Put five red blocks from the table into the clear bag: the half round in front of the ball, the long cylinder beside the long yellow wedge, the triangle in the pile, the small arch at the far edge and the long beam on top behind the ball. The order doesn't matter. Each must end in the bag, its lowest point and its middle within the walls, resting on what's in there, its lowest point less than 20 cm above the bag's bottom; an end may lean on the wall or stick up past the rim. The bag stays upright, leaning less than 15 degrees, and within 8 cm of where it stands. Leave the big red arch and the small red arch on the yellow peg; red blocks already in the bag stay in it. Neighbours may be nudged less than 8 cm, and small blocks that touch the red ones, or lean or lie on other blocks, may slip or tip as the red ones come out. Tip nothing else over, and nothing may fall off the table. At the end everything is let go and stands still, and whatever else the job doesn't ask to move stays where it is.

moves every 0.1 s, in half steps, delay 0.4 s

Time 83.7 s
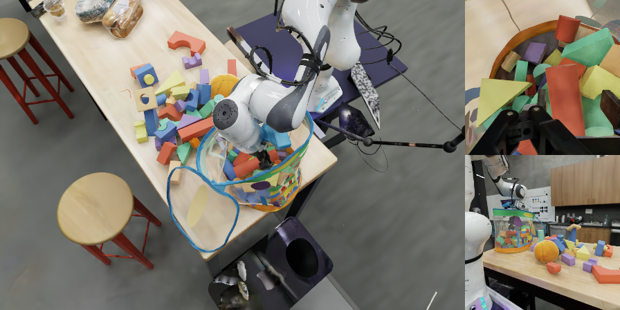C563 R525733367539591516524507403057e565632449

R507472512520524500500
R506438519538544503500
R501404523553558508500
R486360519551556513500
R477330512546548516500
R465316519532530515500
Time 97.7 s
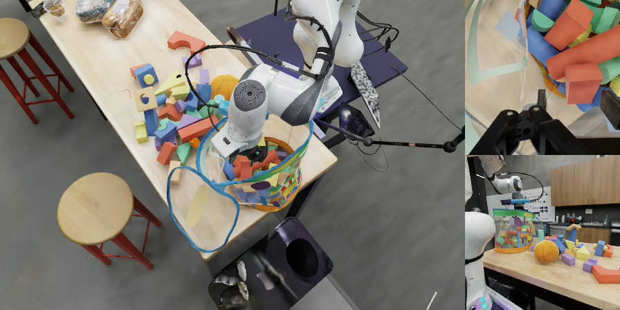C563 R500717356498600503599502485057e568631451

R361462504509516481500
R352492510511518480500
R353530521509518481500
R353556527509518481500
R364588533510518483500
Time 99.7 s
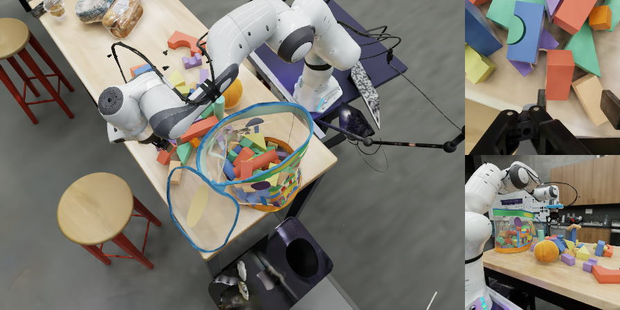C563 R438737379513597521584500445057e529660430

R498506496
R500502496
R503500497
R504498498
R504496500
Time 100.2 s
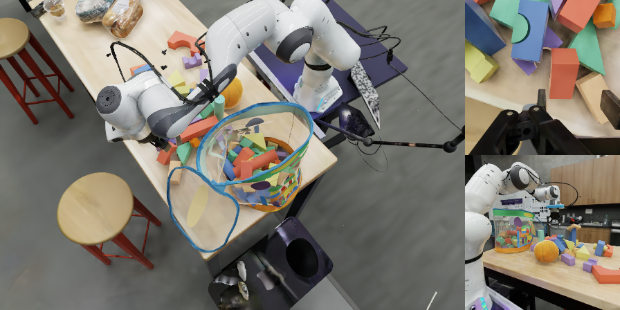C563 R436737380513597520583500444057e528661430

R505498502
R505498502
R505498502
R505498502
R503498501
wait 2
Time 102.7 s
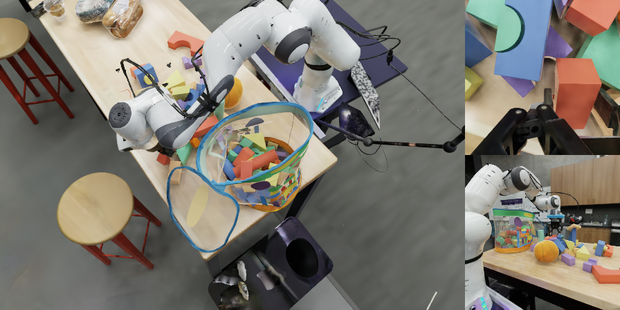C563 R438756383516597521583499444041e527661430

R508466503499498503470
R511446506499498503470
R516432508500496500490
R528410510
R534396509502494499490
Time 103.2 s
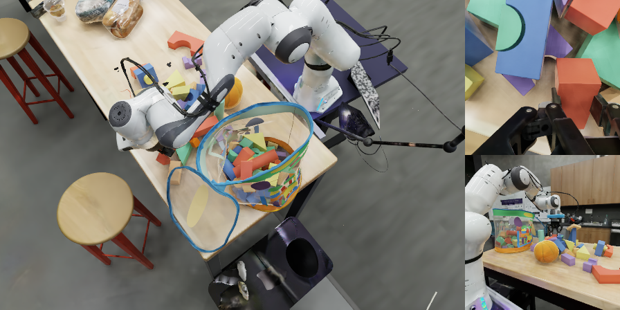C563 R438755383514597520583499444031e528660431

R532400508502494499490
R527412508504494500490
R519446509504494500490
R512474508504496500490
R506492508506496500490
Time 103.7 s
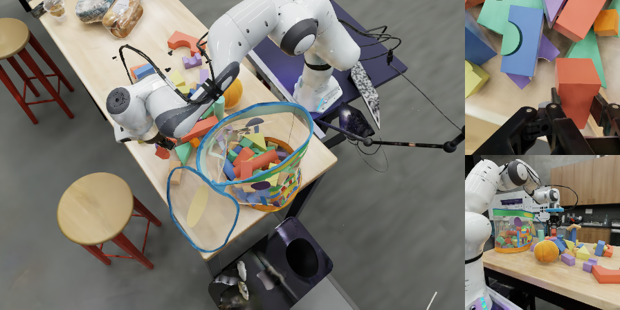C563 R440742383514597518583498444031e531656433

R506500508506496500490
R503500507506496500490
R503500507504496500490
R502500506
hold
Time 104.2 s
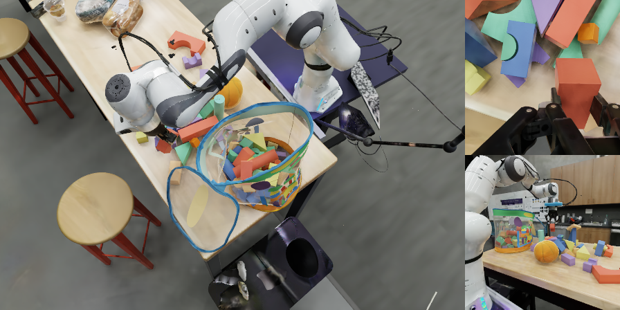C563 R443733383514597518583498445031e534652435

hold
hold
hold
hold
hold
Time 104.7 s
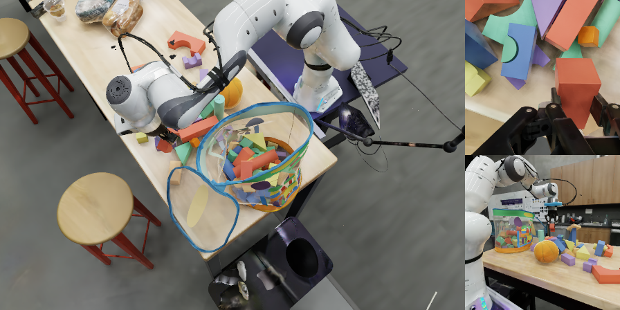C563 R444733383514597520584499446031e534652435

hold
hold
hold
R508480492500502504490
R513460486500504506490
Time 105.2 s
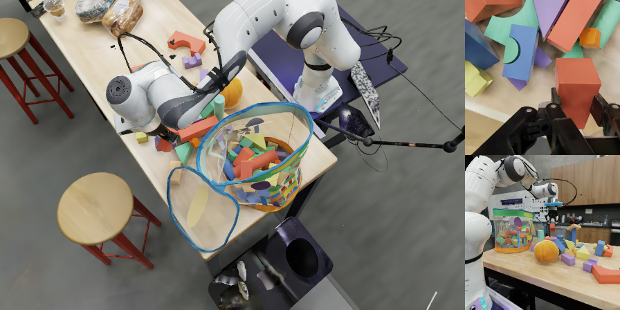C563 R443733384514597520584499446031e534652434

R529422475501508513490
R542392467501512517490
R560364457501516519490
R573348452501518519490
R583344450502520521490
R589346448502520521490
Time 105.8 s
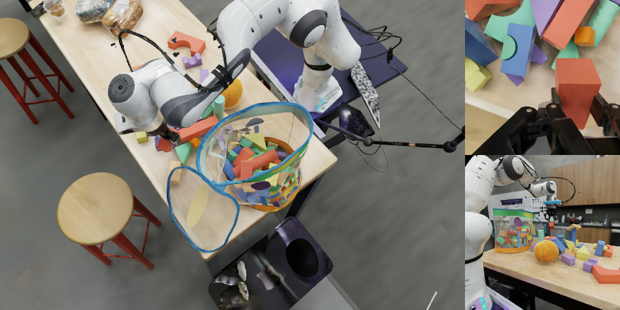C563 R446725380510597520584502446031e538649435

R597362446504520520490
R603378446505520517490
R614412450508520514490
R620438456512518512490
R624480470515516509490
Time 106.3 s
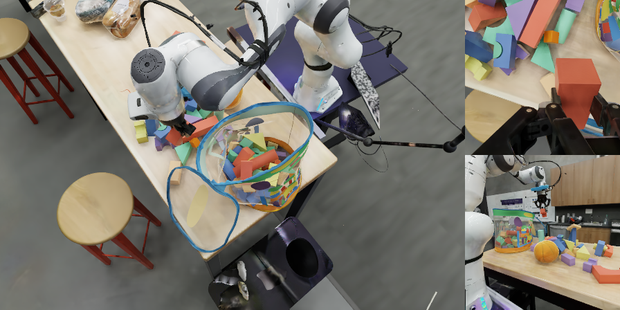C563 R462697371500598521579513440031e549642437

R626510480518516507490
R620552502522514506490
R616580518524512505490
R602608542526510504490
R589624558526508506490
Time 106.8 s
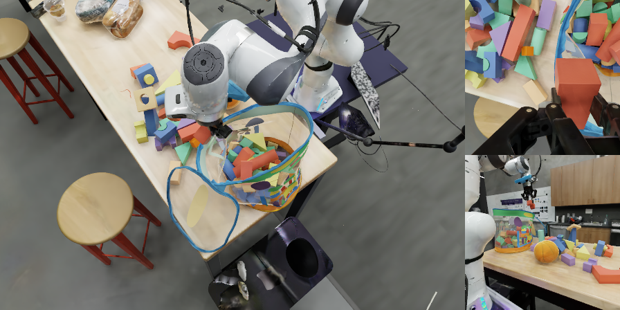C563 R486685362496596528573522436031e558638438

R569636562523504508490
R556644561521502509490
R538640549510498509490
R524632536499496509490
R508606518484494509490
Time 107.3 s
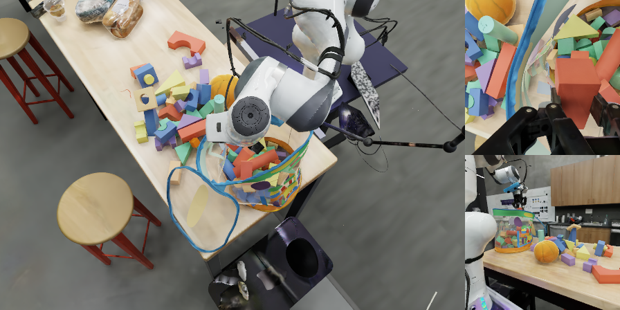C563 R503702367498590544572532438031e564635439

R499582507473492509490
R494552500471494508490
R492530501470496506490
R494514502478498505526
R498506501486498502526
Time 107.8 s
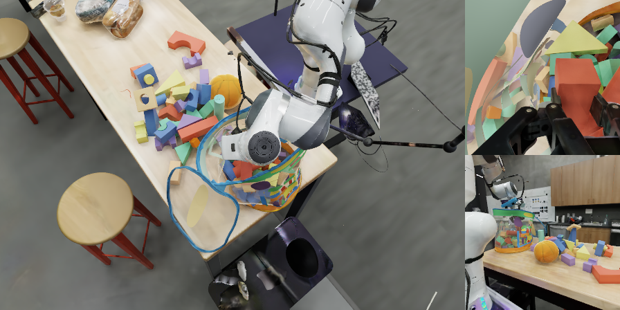C563 R509730373494588547574536443031e566634443

R501502497490500502526
R500502494492500501519
R500502494494500500510
R500500494494500500500
R499500492494500500500
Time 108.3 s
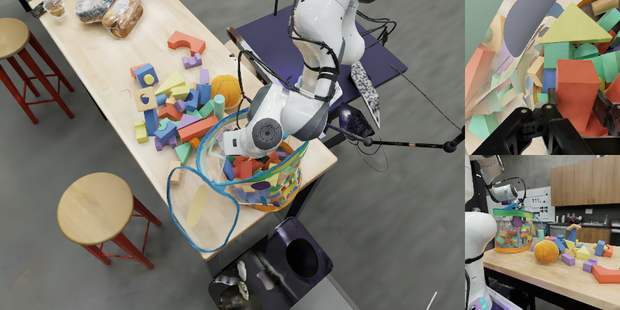C563 R508734374491592539574532441046e568632448

R499498492494500500500
R500498494494500500500
hold
hold
R504500498
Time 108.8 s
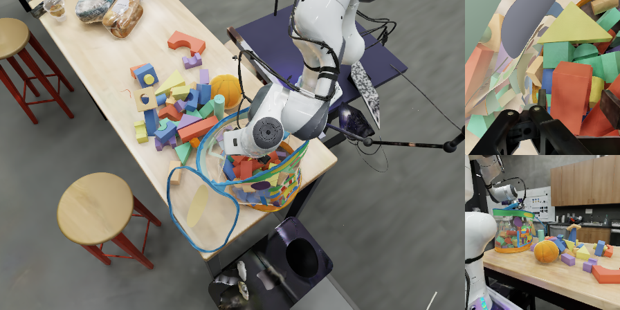C563 R507734374491592538574532441056e569632448

R504502498
hold
hold
hold
hold
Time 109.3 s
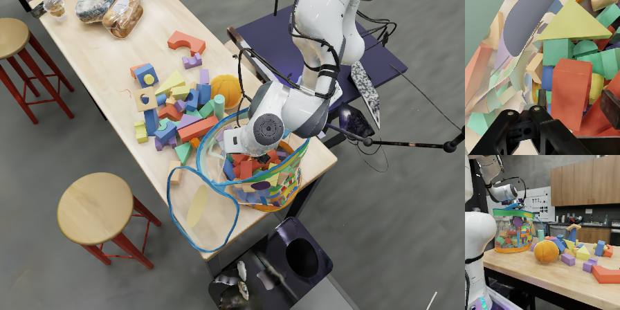C563 R507734374490593536574531440056e569631449

R507482497503488497500
R517462493505476496500
R513426484505470496500
R504394479507468495500
R479356472502476499500
R457332466498486501500
R432328477493502503500
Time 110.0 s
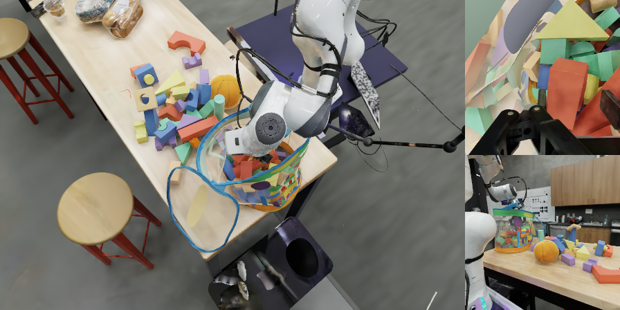C563 R509732372489593534580529447056e570631450

R412334487491514504500
R389368519487528505500
R373398543484538504500
R364446575482546503500
R360478596481554501500
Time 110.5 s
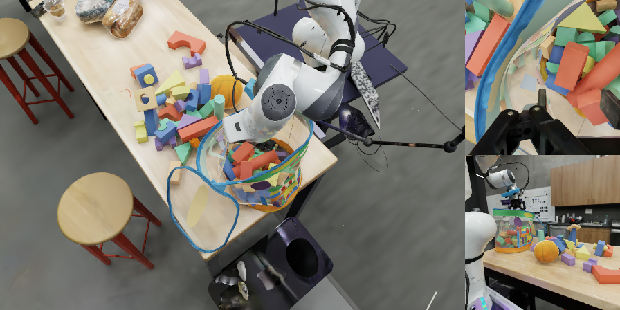C563 R502703367485595528584527452056e571630453

R367522608480558504500
R376552613479564507500
R396586613480566509500
R412608615482568510500
R424622612482568510500
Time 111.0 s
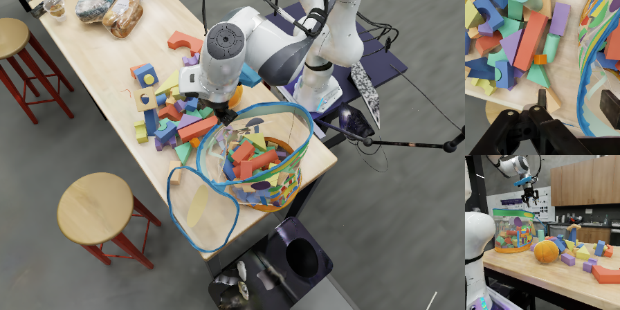C563 R476691382489598519567521429056e568630456

R430628612482568510500
R435632610482566510500
R435634608484564509500
R438628595486560508500
R438620585488556507500
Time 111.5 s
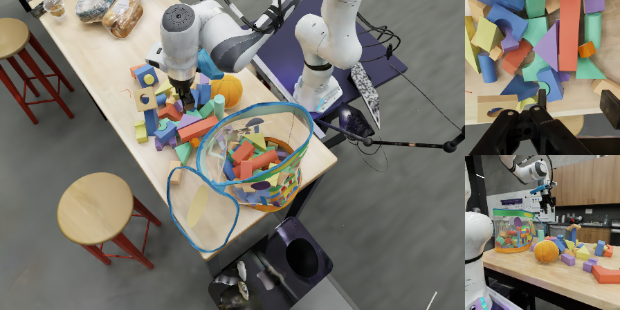C563 R455710405489599511532514406056e565630460

R446598562490548506500
R451578544492542506500
R468548522495530504500
R481528506498520501500
R490512498500512500500
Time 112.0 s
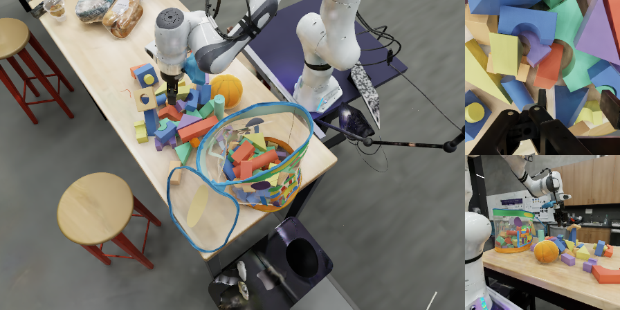C563 R443732425486599504497504400056e561631461

R491506495502508499500
R492506497502506499500
R492506497502506499500
R492506497
R492504497
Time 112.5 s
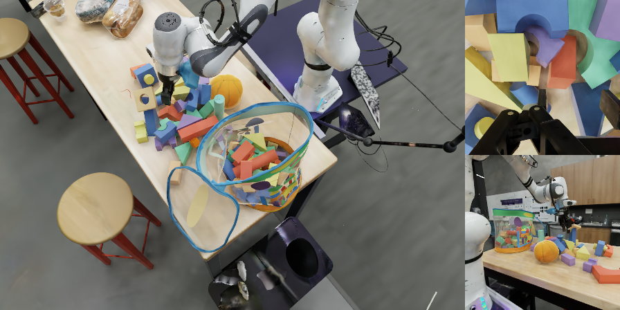C563 R440738428485599503487501401056e557632460

R492502497
R494500496
hold
hold
R503498503
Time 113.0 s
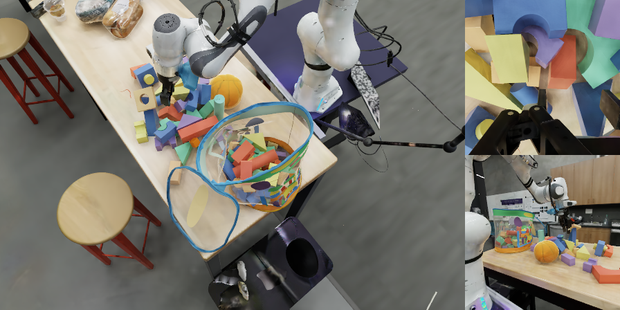C563 R439738428485599504484501401056e556632459

R505498502
R505498502
R505498502
R505498502
R505498502
R505498502
R503498501
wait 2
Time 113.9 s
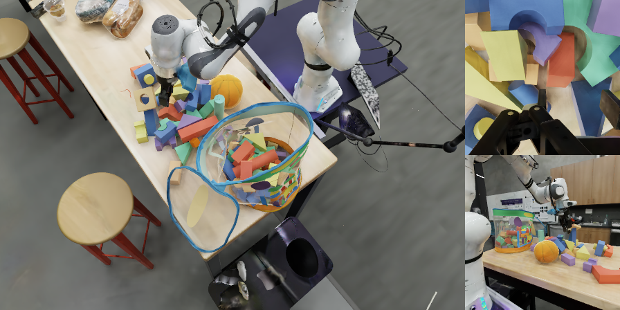C563 R439739428485599504484502401056e555633458

R501512502
R498526501
R494550502
R491574504
R486586502
R482590503
R482580503
R482568503
R482554503
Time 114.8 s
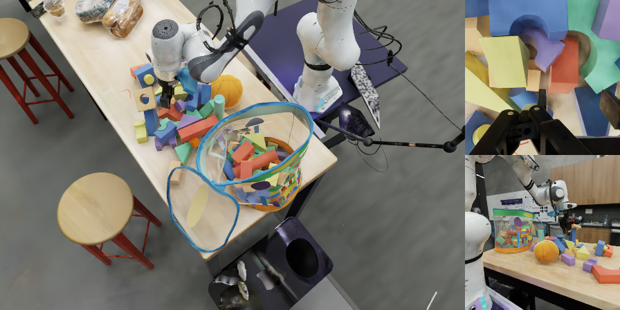C563 R439745428487599506484504401056e553634457

R484542504
R486530504
R489520505
R491518504496496502460
R490518502496496502460
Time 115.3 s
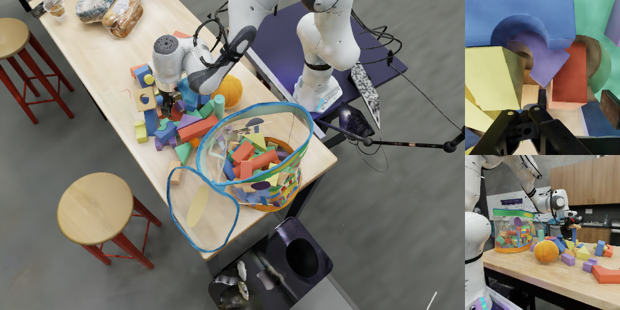C563 R438755428487599507483504402056e548636453

R492518501496496502460
R492518501496496502460
R492516501496496502464
R492516501496496502470
R493508499494504507470
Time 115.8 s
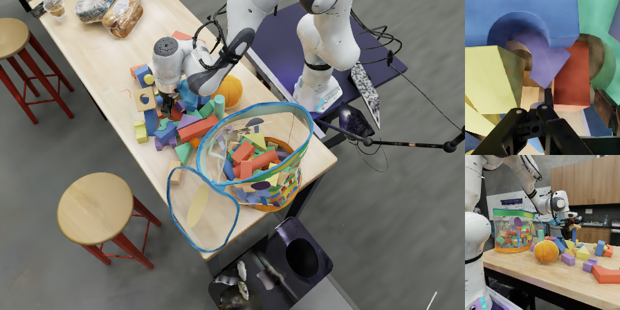C563 R437757429487599507483504402036e547637453

R494500496493510509470
R498488490491526519490
R505478487487540527490
R513456495480544541490
R522436501477542553490
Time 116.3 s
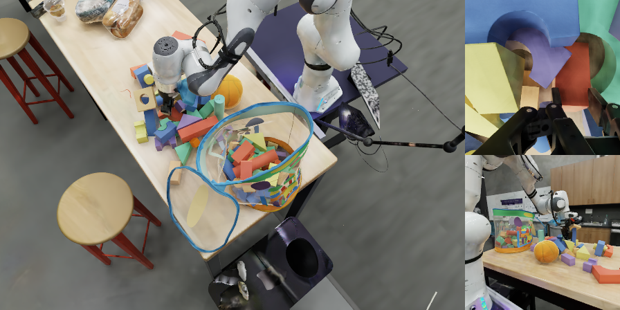C563 R437757429486599506482503402030e547637453

R535408511480534541490
R548390517483526522490
R548378517489518509490
R543376519493510503490
R541398520496506500490
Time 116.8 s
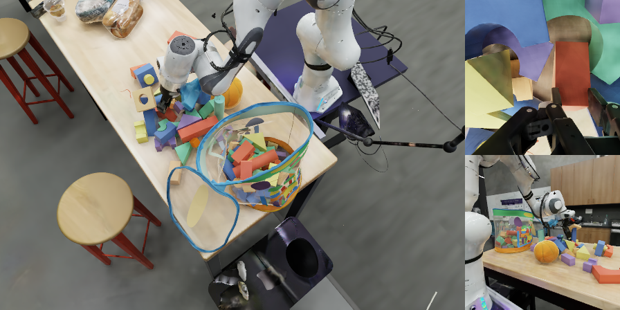C563 R433751428463593504461488409030e553634457

R537420517
R531452511
R525476507
R521492504
R519498503
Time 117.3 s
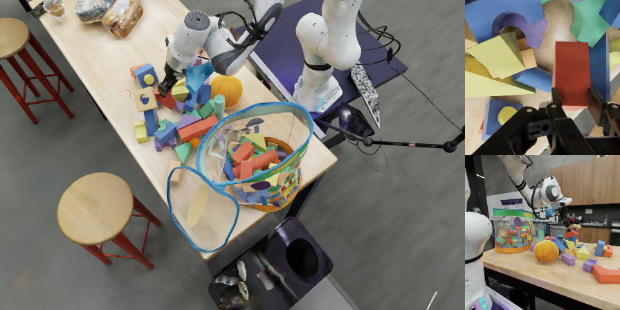C563 R437730431459591501455481413030e565629467

R516498502
R512496502
R507496501
hold
hold
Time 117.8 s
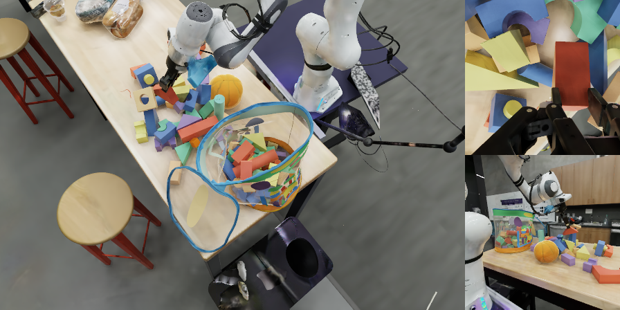C563 R440728432460591501456482412030e569629470

hold
hold
hold
hold
hold
